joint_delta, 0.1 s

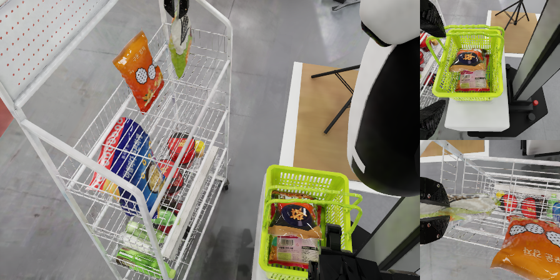R joints -65 -56 53 -73 28 12 90, 541 -497 234, 10 -14 -99, 99 -3 10, 13. L joints -41 104 -81 -144 -51 -36 -23, 87 188 129, -15 -52 -84, 3 85 -53, 96. Camera 302 509 923, 8 -60 -79, -99 -13 0

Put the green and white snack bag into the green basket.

R505488496473497514509494 L500500500500500500500501
